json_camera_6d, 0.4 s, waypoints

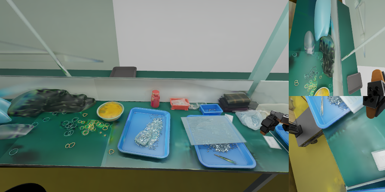R 727 214 810, -35 82 45, -88 -13 -45, 102, tips -95 -62 158, -141 -168 148, -118 -191 145, -38 -90 42, -19 -109 34. L -651 -423 557, -6 31 95, -60 -77 22, 49, tips -96 74 149, -102 123 152, -77 141 150, -38 91 41, -19 109 34. Base. Camera 1549, 0 -81 -59
{"right": {"position": [0.727, 0.214, 0.810], "rotation": [0.309, 0.558, -0.770, -0.884, -0.130, -0.450], "gripper": 0.102, "thumb": [-0.095, -0.062, 0.158], "index": [-0.141, -0.168, 0.148], "middle": [-0.118, -0.191, 0.145], "ring": [-0.038, -0.090, 0.042], "little": [-0.019, -0.109, 0.034]}, "left": {"position": [-0.651, -0.423, 0.557], "rotation": [-0.799, 0.556, -0.230, -0.599, -0.771, 0.217], "gripper": 0.049, "thumb": [-0.096, 0.074, 0.149], "index": [-0.102, 0.123, 0.152], "middle": [-0.077, 0.141, 0.150], "ring": [-0.038, 0.091, 0.041], "little": [-0.019, 0.109, 0.034]}, "base": [0.000, 0.000, 0.000]}

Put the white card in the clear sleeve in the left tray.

{"right": {"position": [0.754, 0.242, 0.844], "rotation": [0.235, 0.572, -0.786, -0.893, -0.191, -0.407], "gripper": 0.103, "thumb": [-0.095, -0.062, 0.158], "index": [-0.143, -0.170, 0.147], "middle": [-0.120, -0.192, 0.145], "ring": [-0.038, -0.091, 0.042], "little": [-0.019, -0.109, 0.034]}, "left": {"position": [-0.651, -0.423, 0.557], "rotation": [-0.799, 0.556, -0.229, -0.599, -0.771, 0.217], "gripper": 0.048, "thumb": [-0.096, 0.073, 0.150], "index": [-0.101, 0.123, 0.152], "middle": [-0.077, 0.140, 0.150], "ring": [-0.037, 0.091, 0.042], "little": [-0.019, 0.109, 0.034]}, "base": [0.000, 0.000, 0.001]}
